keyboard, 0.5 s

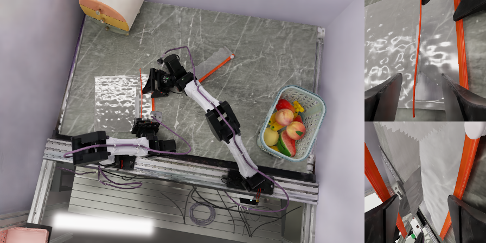R -146 1333 396, -84 54 -3, 54 84 2, 65. L -166 1303 269, -20 38 90, 92 38 4, 53. Camera 1371, 0 98 20, 100 0 0

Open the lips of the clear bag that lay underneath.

R> z2 L> a1 f2
